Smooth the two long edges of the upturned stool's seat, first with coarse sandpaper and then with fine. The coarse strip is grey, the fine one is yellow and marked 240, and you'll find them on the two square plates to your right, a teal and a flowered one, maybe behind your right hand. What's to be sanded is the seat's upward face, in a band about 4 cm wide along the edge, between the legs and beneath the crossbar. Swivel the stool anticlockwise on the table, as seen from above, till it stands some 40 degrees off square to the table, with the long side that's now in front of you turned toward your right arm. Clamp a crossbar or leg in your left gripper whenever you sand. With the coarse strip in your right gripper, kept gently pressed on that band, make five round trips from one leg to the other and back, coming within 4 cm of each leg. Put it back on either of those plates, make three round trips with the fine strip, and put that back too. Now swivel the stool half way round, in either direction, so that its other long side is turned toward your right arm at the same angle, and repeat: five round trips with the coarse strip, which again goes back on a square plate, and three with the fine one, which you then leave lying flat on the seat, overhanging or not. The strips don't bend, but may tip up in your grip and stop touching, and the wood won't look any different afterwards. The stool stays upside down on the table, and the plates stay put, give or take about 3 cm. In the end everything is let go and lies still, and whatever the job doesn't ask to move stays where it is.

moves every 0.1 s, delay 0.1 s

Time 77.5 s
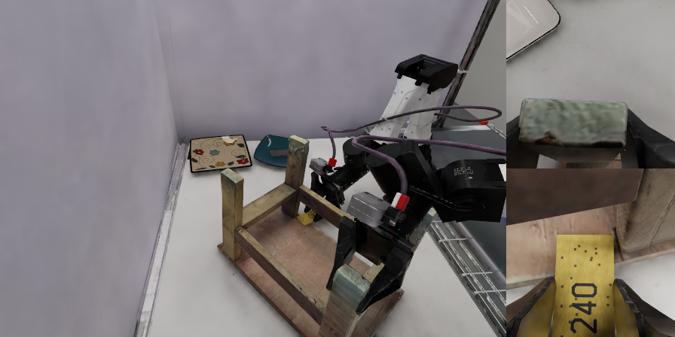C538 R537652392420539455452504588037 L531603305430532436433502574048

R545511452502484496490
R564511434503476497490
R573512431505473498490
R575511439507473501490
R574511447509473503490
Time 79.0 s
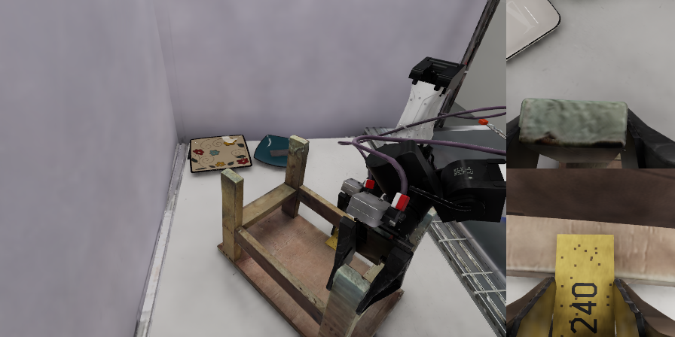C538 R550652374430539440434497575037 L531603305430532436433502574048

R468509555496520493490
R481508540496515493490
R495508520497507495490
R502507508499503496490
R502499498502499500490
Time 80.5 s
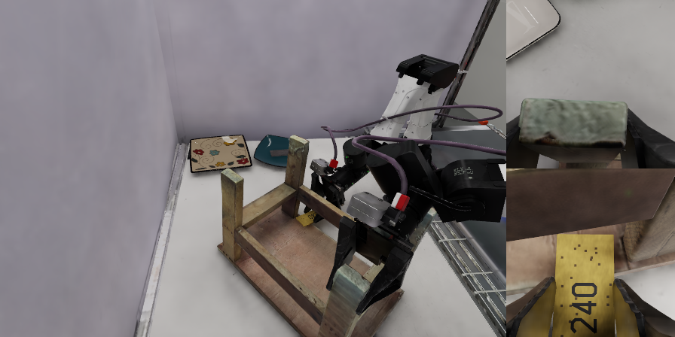C538 R537651390420539454450500587037 L531603305430532436433502574048

R499498501
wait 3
R503508504500501495490
R507516507500503491490
R509521509501503488490
R510521510501503488490
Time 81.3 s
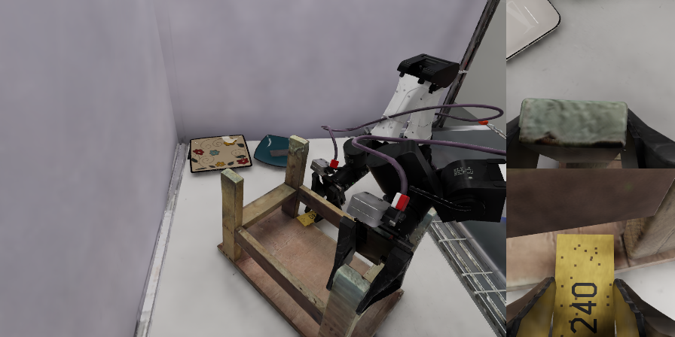C538 R538652391421541454450500587037 L531603305430532436433502574048

R512516500501501491490
R517516491501498492490
R531515473501491493490
R545515454501485493490
R561514439502477494490
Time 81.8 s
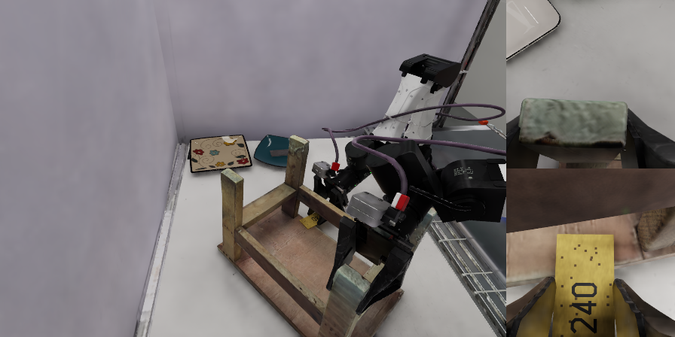C538 R541652387423543453448501585037 L531603305430532436433502574048

R571513434503474496490
R573513441505473498490
R572514448507473500490
R556513465507478501490
R542513478507483502490
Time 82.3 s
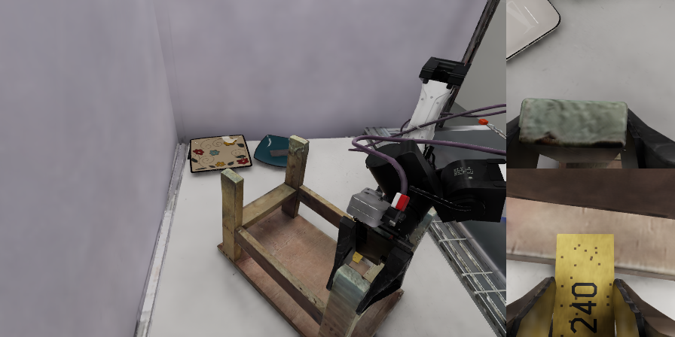C538 R565653361441543431423498564037 L531603305430532436433502574048

R515512497506492501490
R497512510505499499490
R472512529504508498490
R454512544504515497490
R436512563502523496490
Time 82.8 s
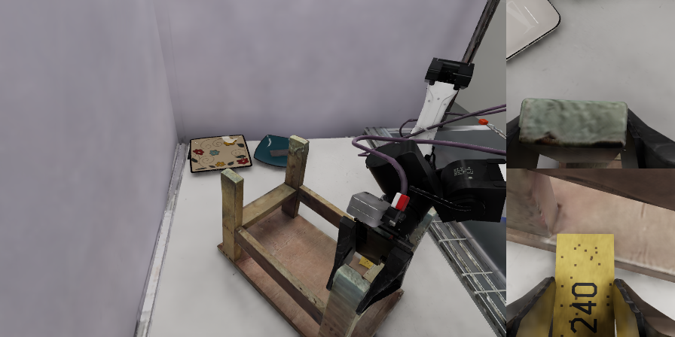C538 R568653359445543429419494559037 L531603305430532436433502574048

R431512574501527495490
R439512575498527493490
R448511573496527491490
R465512558494522491490
R478511543494517491490
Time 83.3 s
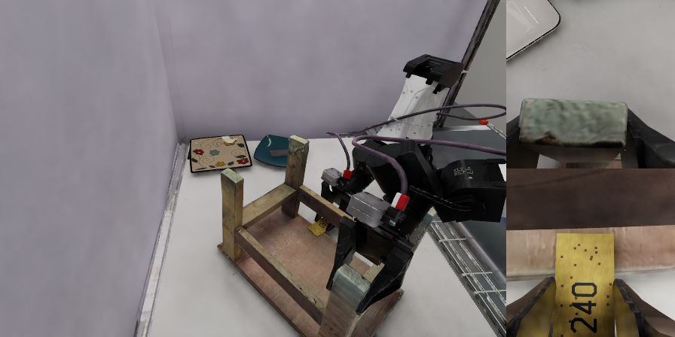C538 R542652385425543450444497583037 L531603305430532436433502574048

R491509523495509494490
R498508510496505496490
R497493496496499504490
R493478486495496513490
R492478487495496513490
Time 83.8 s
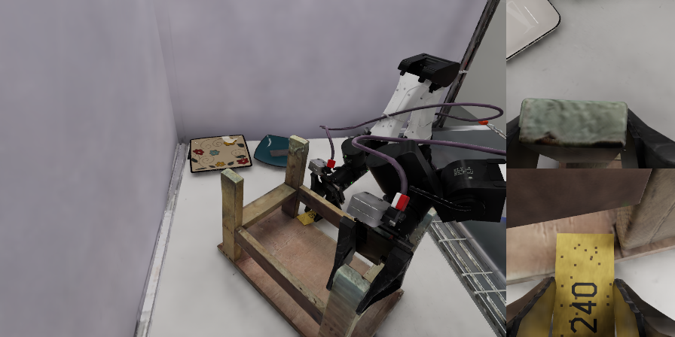C538 R537652392421542456452502588037 L531603305430532436433502574048

R494483490496497510490
R498492494498498505490
R500498497499499503490
R500500497
R500500498
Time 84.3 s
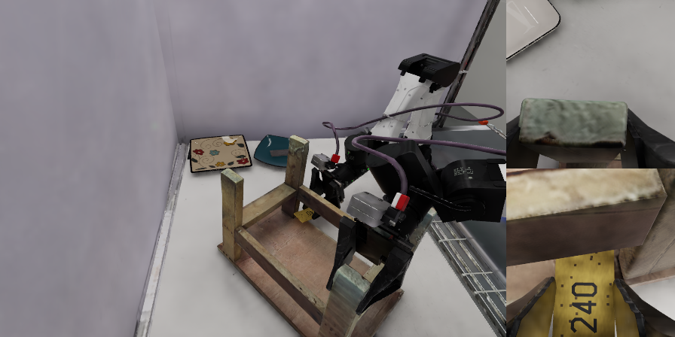C538 R535647390418534453450500587037 L531603305430532436433502574048

R500502499
R501505500
R502507501
R503508502
R503507502
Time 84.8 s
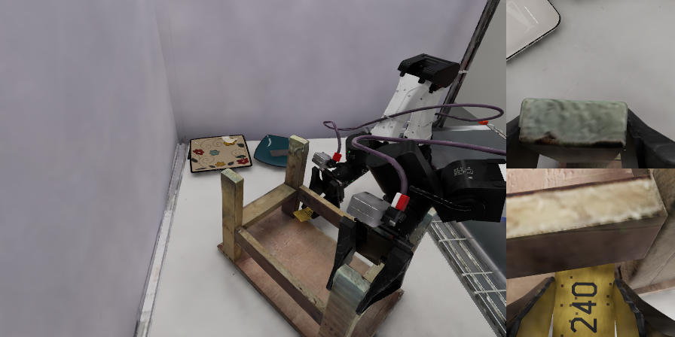C538 R534645389418531452450500586037 L531603305430532436433502574048

R503505502
R503505501
R502504501
R501503501
R501501500
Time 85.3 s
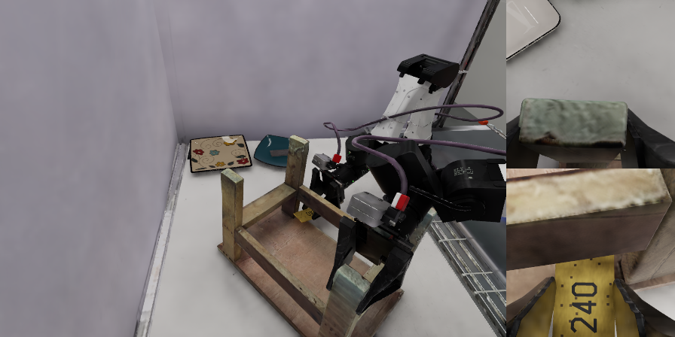C538 R535646389418532453450500586037 L531603305430532436433502574048

hold
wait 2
R507497504
R513493508
R526482517500498499490
R535467522499496501490
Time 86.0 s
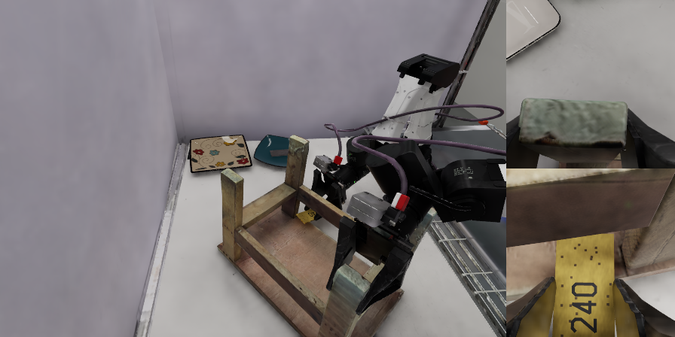C538 R538648391419534453450499586037 L531603305430532436433502574048

R530460532499494501490
R520464541499492500490
R499477557502495497490
R488490568504496494490
R477497571505500492490
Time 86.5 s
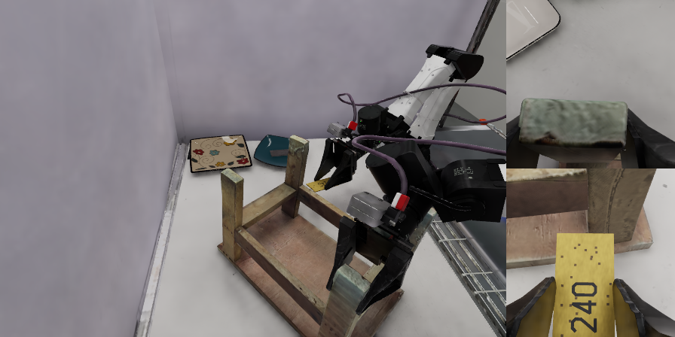C538 R543632406418528450448499585037 L531603305430532436433502574048

R467493569504502493490
R453487562502505495490
R444490559501508495490
R438498555501510493490
R434500552501511493490
